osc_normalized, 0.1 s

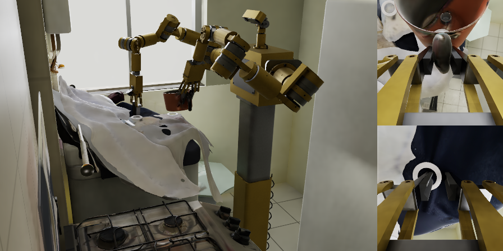R 528 -271 197, 3 -5 -100, 18 -98 5, 23. L 341 1 334, 8 -44 -90, -99 -17 0, 25. Camera 936 1678 854, -32 -88 -34, -94 34 0

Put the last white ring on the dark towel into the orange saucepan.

[-0.006, 0.003, -0.010, 0.000, 0.000, 0.000, 0.60, 0.000, 0.000, 0.000, 0.000, 0.000, 0.000, 1.00]
